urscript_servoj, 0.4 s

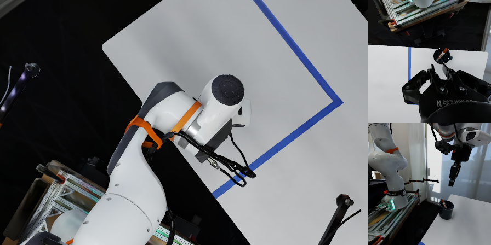R joints -6 -15 -3 -141 -1 116 11, 391 -65 258, -17 3 -98, 34 94 -3, 32. Camera 264 -68 1533, 9 4 -100, 49 -87 1
servoj([-0.1085, -0.2589, -0.0522, -2.4651, -0.0256, 2.0307, 0.2001])
rq_move(161)

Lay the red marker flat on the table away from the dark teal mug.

servoj([-0.1281, -0.0405, -0.0604, -2.3653, 0.1177, 1.9832, 0.3259])
